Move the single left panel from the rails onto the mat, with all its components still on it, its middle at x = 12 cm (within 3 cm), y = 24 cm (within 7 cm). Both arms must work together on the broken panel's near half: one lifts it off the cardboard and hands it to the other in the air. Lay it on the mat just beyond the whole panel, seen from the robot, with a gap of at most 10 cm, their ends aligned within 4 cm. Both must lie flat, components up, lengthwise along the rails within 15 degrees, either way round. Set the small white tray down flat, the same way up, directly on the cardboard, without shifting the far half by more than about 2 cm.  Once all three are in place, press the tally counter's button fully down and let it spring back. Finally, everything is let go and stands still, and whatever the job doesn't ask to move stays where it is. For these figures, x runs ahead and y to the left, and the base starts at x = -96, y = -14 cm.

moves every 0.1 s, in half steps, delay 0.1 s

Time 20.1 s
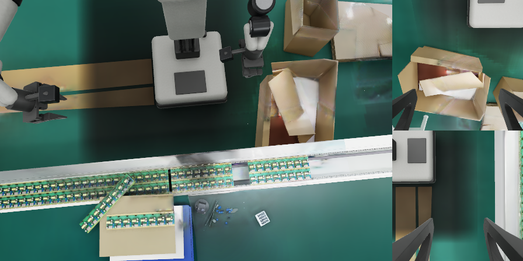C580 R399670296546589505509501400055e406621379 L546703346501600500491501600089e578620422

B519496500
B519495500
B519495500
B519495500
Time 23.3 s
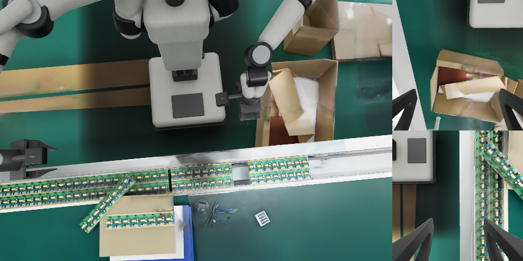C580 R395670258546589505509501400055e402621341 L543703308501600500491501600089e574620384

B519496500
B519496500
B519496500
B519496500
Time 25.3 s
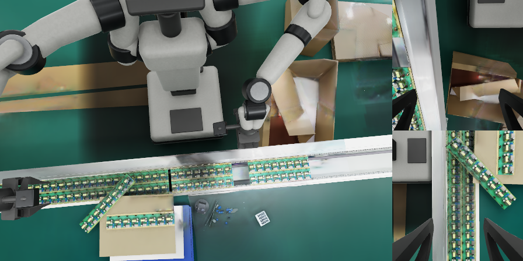C580 R393670234546589505509501400055e399621316 L540703284501600500491501600089e572620360

B519496500
B519496500
B519496500
B519496500
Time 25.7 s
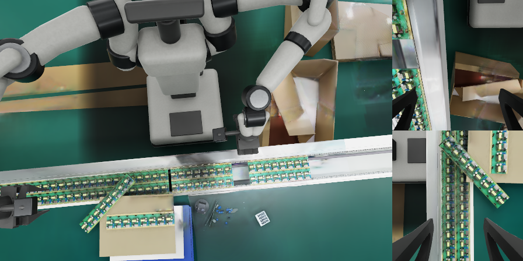C580 R393670229546589505509501400055e399621312 L540703280501600500491501600089e571620355

B519496500
B519495500
B519495500
B519495500
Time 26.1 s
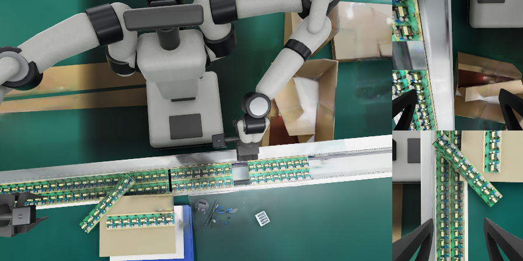C580 R392670225546589505509501400055e398621307 L539703275501600500491501600089e571620350

B519496500
B519496500
B519496500
B519496500
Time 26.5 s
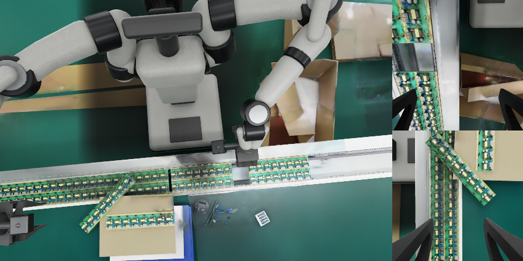C580 R392670219546589505509501400055e398621301 L539703269501600500491501600089e570620345

B519496500
B519496500
B519496500
B519496500
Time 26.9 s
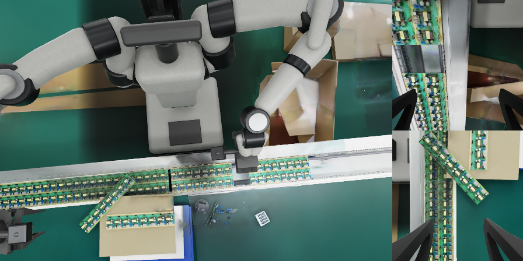C580 R391670214546589505509501400055e397621296 L538703264501600500491501600089e570620340

B519496500
B519496500
B519496500
B519496500
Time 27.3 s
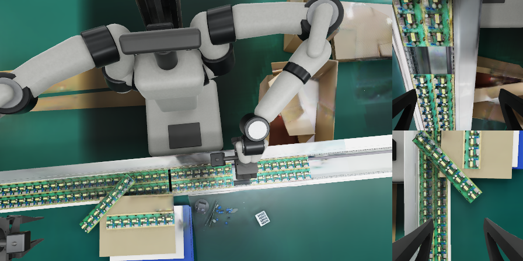C580 R391670210546589505509501400055e397621292 L538703260501600500491501600089e569620336

B519496500
B519496500
B519496500
B519495500
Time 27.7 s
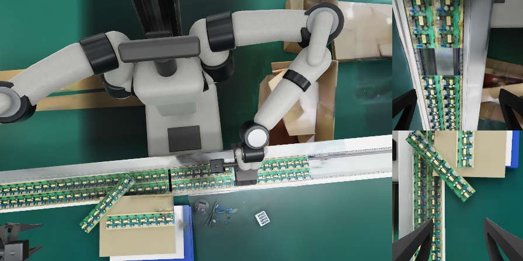C580 R390670205546589505509501400055e397621287 L537703255501600500491501600089e569620331

B519495500
B519495500
B519496500
B519496500
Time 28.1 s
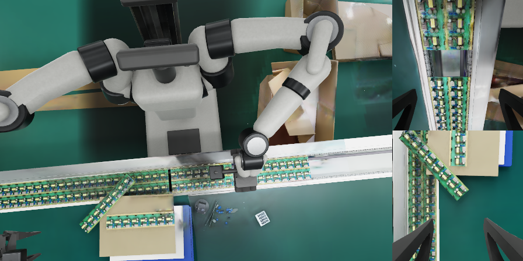C580 R390670200546589505509501400055e396621283 L537703250501600500491501600089e568620326

B519496500
B514497500
B509498500
hold
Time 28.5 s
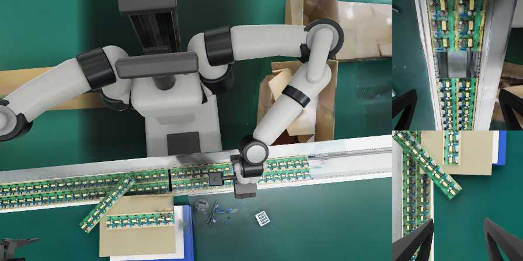C580 R389670196546589505509501400055e396621279 L536703246501600500491501600089e568620322

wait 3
R502508500500496500500e500502498
R512530501500484504500e499510488
R522560506501466506500e500520478
R535590513502452504500e499530468
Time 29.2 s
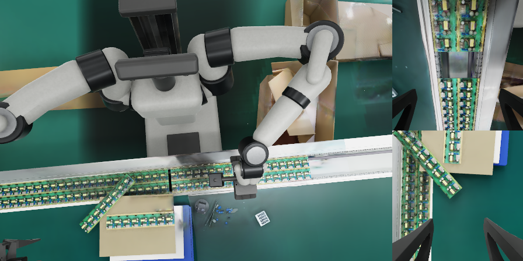C580 R391677197542590511524501403055e395624275 L536703246501600500491501600089e568620322

R546606520502442502500e500538460
R550610529502438500500e500542460
R547606536502438496500e499544462
R541594538503446492500e501542466
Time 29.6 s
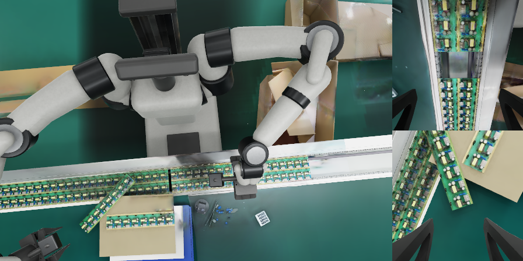C580 R399695203535590527558502418055e395629270 L536703246501600500491501600089e568620322

R535570531503458490500e500534474
R524544520501474492500e501522484
R511520509500488496500e501510494
R504504502
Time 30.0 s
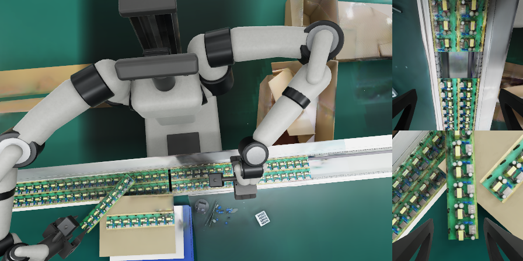C580 R403705208533588535573500432055e395635266 L536703246501600500491501600089e568620322

hold
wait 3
R508512503
R511524507
R515530509500498500500
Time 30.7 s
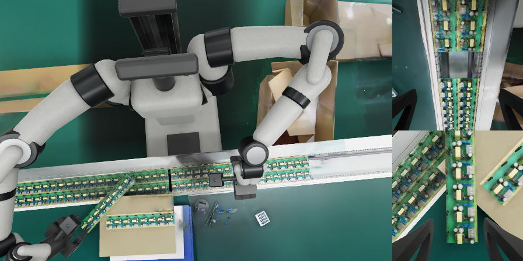C580 R405708209533588535573500432055e395635266 L536703246501600500491501600089e568620322

R511530511
R512520505
R508516503
R504518500
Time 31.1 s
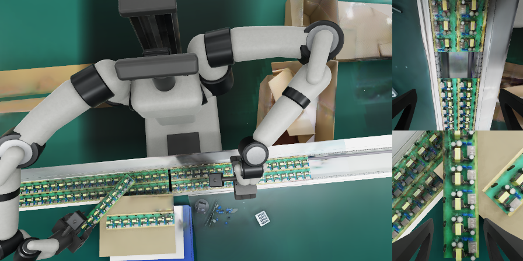C580 R406711209532588535574499433055e395635266 L536703246501600500491501600089e568620322

R502520502
R502512500e513502489
R500514502e513502489
R502510496
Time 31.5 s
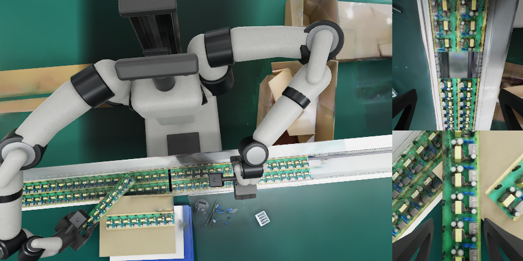C580 R406715211531587537574502433055e396636265 L536703246501600500491501600089e568620322

R505504490
R503506494
R498508496
R500506498
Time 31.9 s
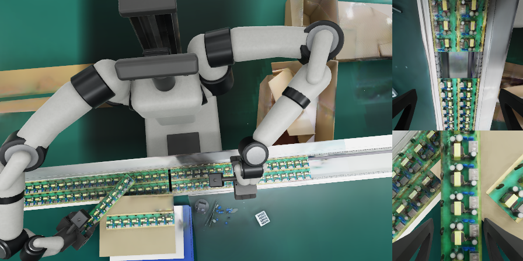C580 R406715210532588536574500433055e397637264 L536703246501600500491501600089e568620322

R500504498
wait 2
R500504498
R500506498
R500504500
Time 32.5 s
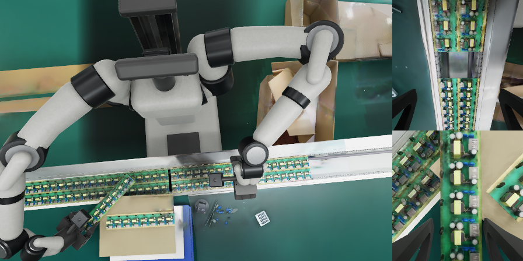C580 R406716210532588536574500433055e397637264 L536703246501600500491501600089e568620322

hold
R500500500498500500460
R500500500498500500460
R498500500500500500460
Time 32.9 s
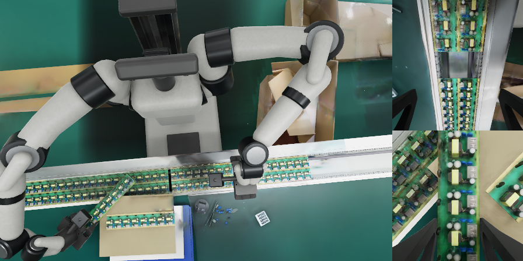C580 R407716210532588535574500433046e397637263 L536703246501600500491501600089e568620322

R498500500500500500460
R500500500500500500460
R500488500
R500476500
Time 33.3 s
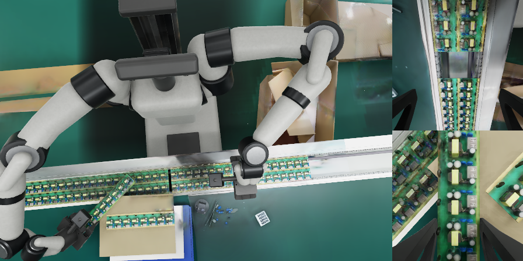C580 R407716210532588535574500433046e397637264 L536703246501600500491501600089e568620322

R498458500
R498444498
R496438498
R498440498
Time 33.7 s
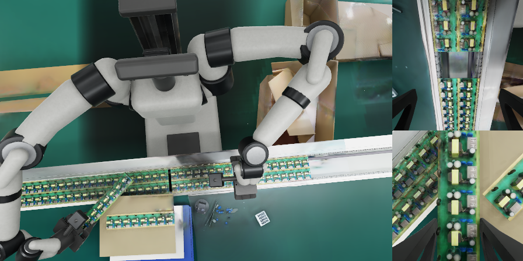C580 R406707210531588536575500434046e397634266 L536703246501600500491501600089e568620322

R500460498
R500482498
hold
hold
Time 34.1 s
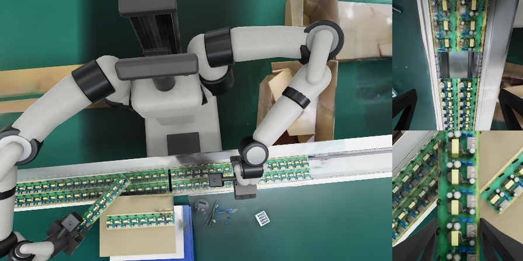C580 R407703210532588535575500434046e396632268 L536703246501600500491501600089e568620322

hold
hold
B501504500
B501509500
B501514500
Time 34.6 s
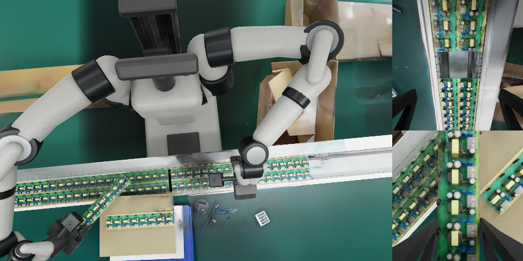C580 R407703210532588536575500433046e397632268 L537703246501600500491501600089e569620322

B501517500
B501519500
B501519500
B501519500
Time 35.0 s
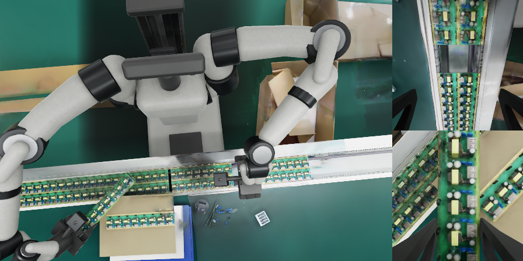C580 R412703211532588535575500433046e402632268 L542703247501600500491501600089e573620322

B501519500
B501519500
B501519500
B501520500
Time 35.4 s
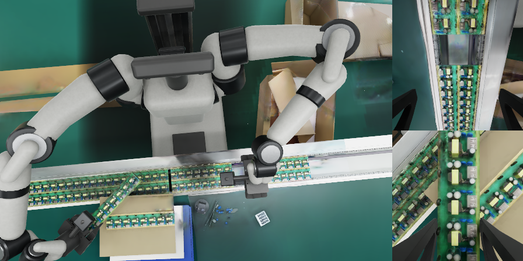C580 R417703211532588535575500433046e407631269 L547703247501600500491501600089e579620323

B501520500
B501520500
B501519500
B501519500
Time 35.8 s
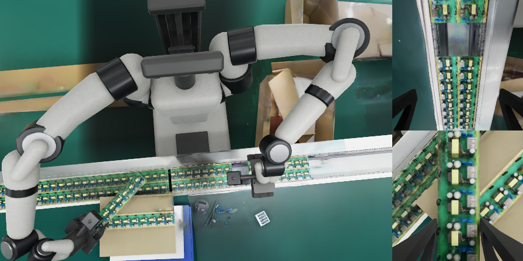C580 R422703211532588535575500433046e412631269 L552703248501600500491501600089e584620323

B501519500
B501519500
B501520500
B501520500
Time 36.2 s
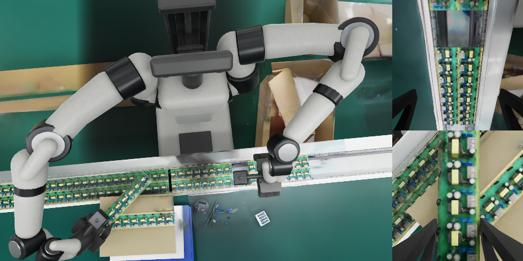C580 R427703212532588535575500433046e417631270 L557703248501600500491501600089e589620324

B501520500
B501519500
B501519500
B501519500
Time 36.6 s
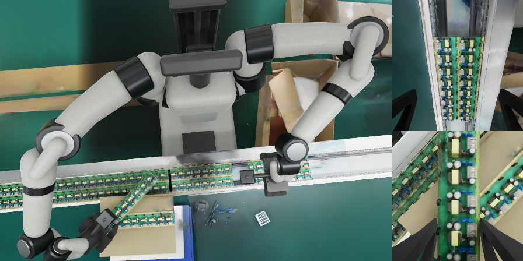C580 R432703212532588535575500433046e421631270 L562703248501600500491501600089e593620324

B501519500
B501519500
B501519500
B501519500
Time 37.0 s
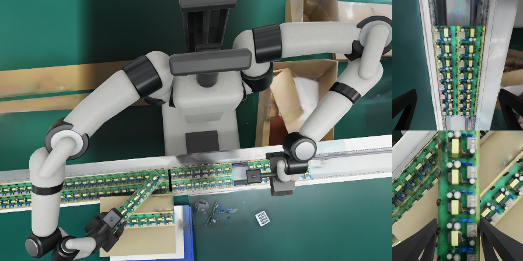C580 R437703213532588535575500433046e427631271 L567703249501600500491501600089e599620325

B501520500
B501520500
B501520500
B502520500
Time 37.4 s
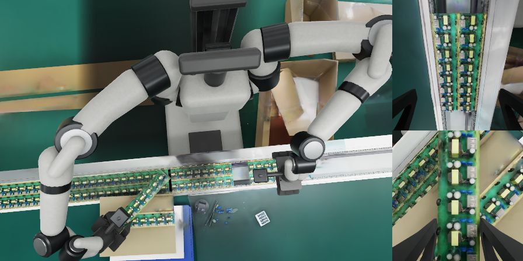C580 R442703213532588535575500433046e432631271 L572703249501600500491501600089e603620325

B502519500
B501519500
B501519500
B501519500
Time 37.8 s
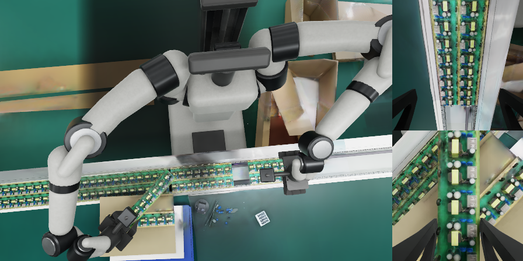C580 R447703214532588535575500433046e437631271 L577703250501600500491501600089e609620325

B501519500
B501519500
B501519500
B501519500
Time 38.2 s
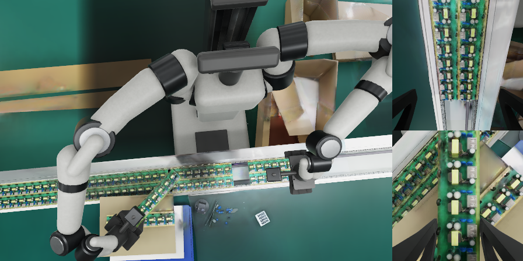C580 R452703214532588535575500433046e442631272 L582703250501600500491501600089e613620326

B501520500
B501515500
B501510500
B501505500
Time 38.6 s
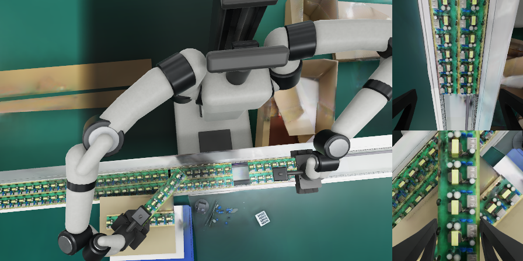C580 R456703214532588535575500433046e446631272 L586703250501600500491501600089e617620326

hold
hold
hold
L500512498e503504492
L499540494e511510471
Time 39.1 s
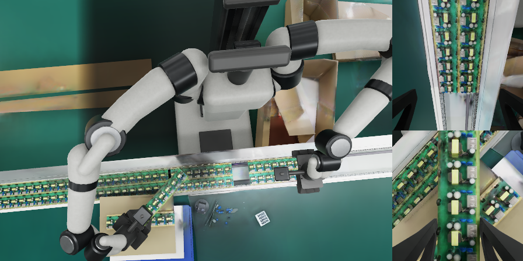C580 R456703214532588535575500433046e446631272 L587705251501600500491500600089e619621323

L495576493e519522447
L490594497e524532434
L484592503e522536436
L484564505e514530455
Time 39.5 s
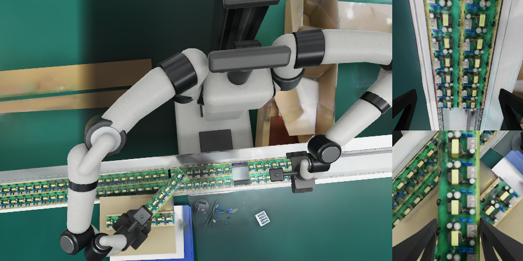C580 R457703214532588535575500433046e446631272 L586719250501600500490500599089e622624317

L490528499e506514478
L494506495
L499498492
L499498494
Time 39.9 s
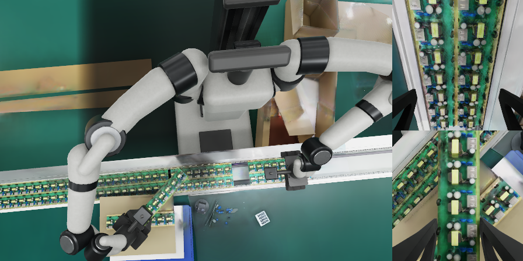C580 R457703214532588535575500433046e446631272 L585723251501600502490499599089e623627313

L499498494
L497498494
L499498494
hold
hold
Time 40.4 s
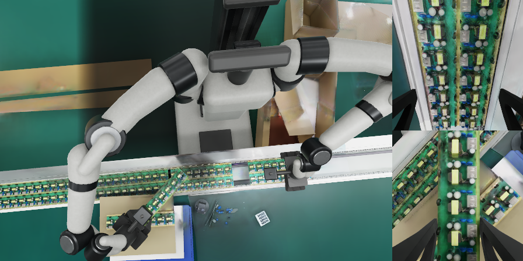C580 R457703214532588535575500433046e446631272 L584723251501600501491499600089e623627312

hold
L500512496
L501522492500502502500
L498522496
L500520500
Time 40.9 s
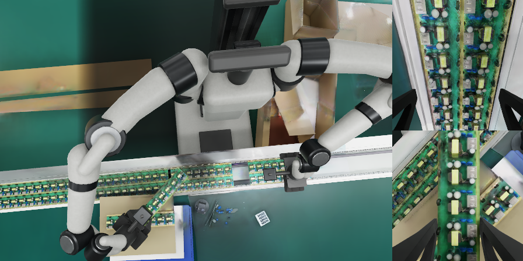C580 R457703214532588535575500433046e446631272 L585726249501600500491500600089e623628311

L496518502
L498518502
L500514504e493494489
L502512504e491492491
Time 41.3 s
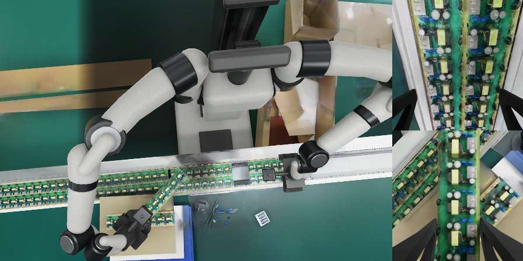C580 R457703214532588535575500433046e446631272 L584728249501600499492501600089e623629309

L498510504
L496510500
L498510504
L497510506
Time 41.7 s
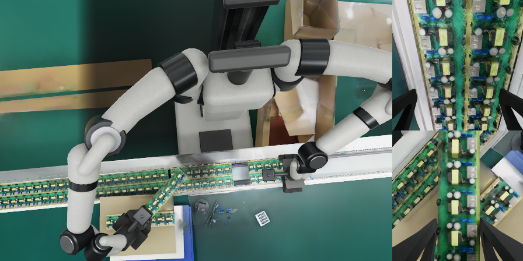C580 R457703214532588535575500433046e446631272 L585729248501600499492501600089e622628308

L497510506
L497510508
L497506508
L497506508
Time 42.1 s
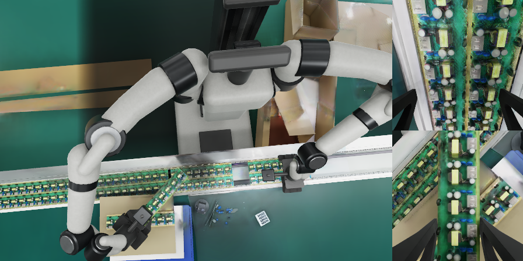C580 R457703214532588535575500433046e446631272 L585730248501600498492502600089e622629307

L497506508
L499506508
L499504506
L500502504
hold
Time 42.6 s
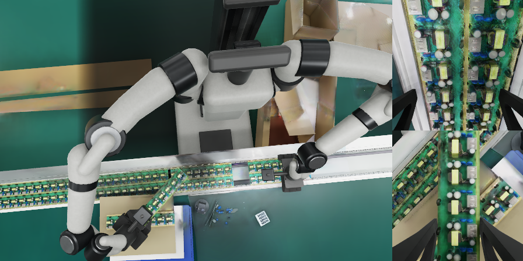C580 R457703214532588535575500433046e446631272 L584731249500600500492500600089e622629307

hold
L500504504
L499506506
L500506504
hold
L500502502500500500460
L500502502500500500460
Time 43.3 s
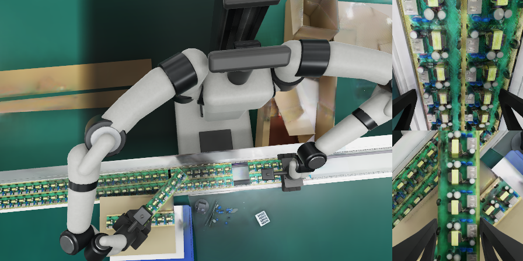C580 R457703214532588535575500433046e446631272 L584731249500600500492500600076e623629307

L500502500500500500460
L500502500500500500460
L500500500500500500460
hold
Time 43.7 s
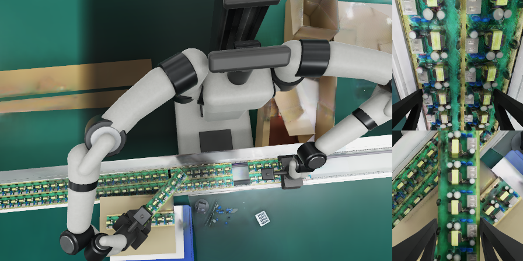C580 R457703214532588535575500433046e446631272 L584731250500600500492500600076e622628308

L500490500
L500478500
L502462500
L502450496
L500448496
L498448496
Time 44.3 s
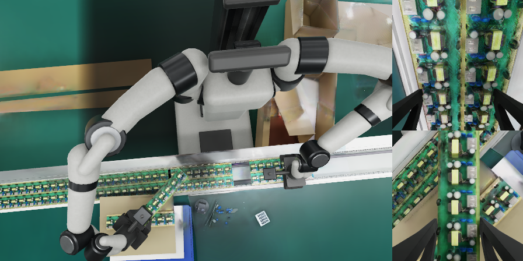C580 R457703214532588535575500433046e446631272 L585725251501600501491499600076e622626311

L499462494e488478519
L499478492e489484507
L501492494
L499492492
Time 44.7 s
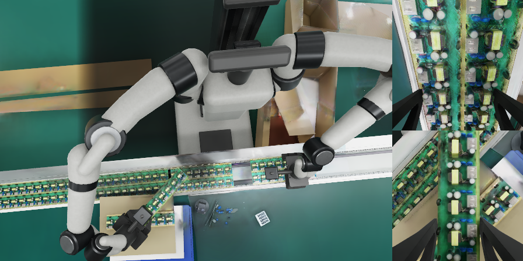C580 R457703214532588535575500433046e446631272 L585722251500600501491499600076e621624314

L499494494
L498494496
L498494496
L498494496
L498496498
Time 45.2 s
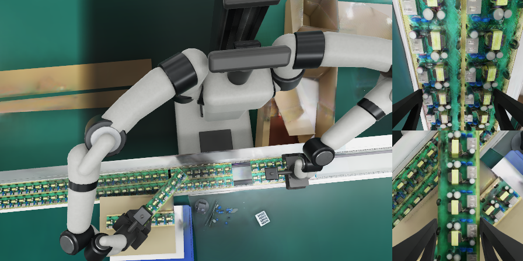C580 R457703214532588535575500433046e446631272 L584721250500600501492499600076e620624314

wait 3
L505500490e501500494
L521504470e499502484
L543508442e497504468
L561512421502498498490e496508453
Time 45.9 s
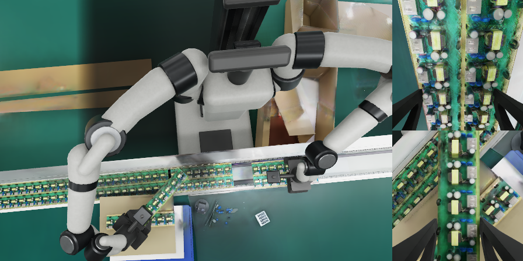C580 R457703214532588535575500433046e446631272 L588721244500600499492501600076e620624310

L568514412e495512443
L567512408e494514439
L564508413e491516443
L555506423e493516449
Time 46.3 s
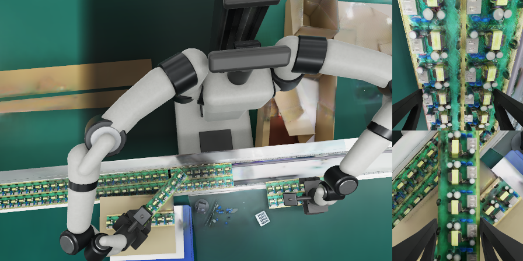C580 R457703214532588535575500433046e446631272 L602722225500600500491500600076e619626301

L543506444e494514459
L527506466e494510475
L511506491e499504490
L502504500
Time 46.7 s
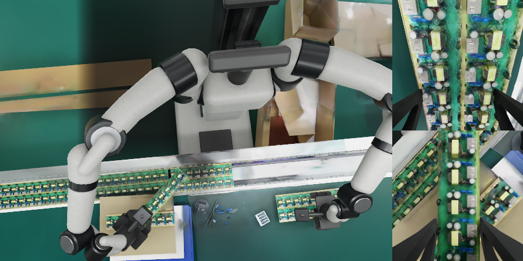C580 R457703214532588535575500433046e446631272 L608723217500600500491500600076e618628295

L502502502
L504502502
L504502502
hold
L502512500
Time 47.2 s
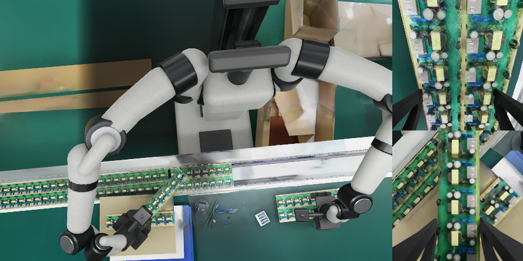C580 R457703214532588535575500433046e446631272 L608723217500600501491499600076e618628294

L502524500
L500526500
L502524498
L504516498
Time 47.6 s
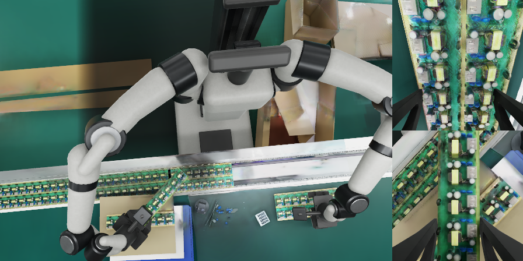C580 R457703214532588535575500433046e446631272 L607727218500600502491498600076e618630293

L504512498
L504508498
L504506498
L504504500498500500514
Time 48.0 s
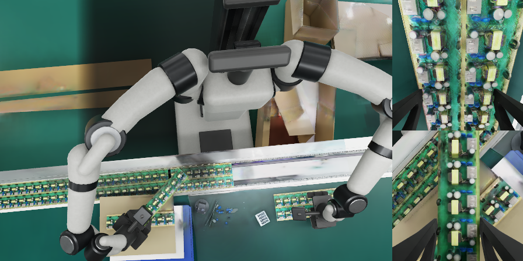C580 R457703214532588535575500433046e446631272 L607727217500600501491499600076e618630292

L504504500498500500509
L504504500498500500508
L502504502
hold
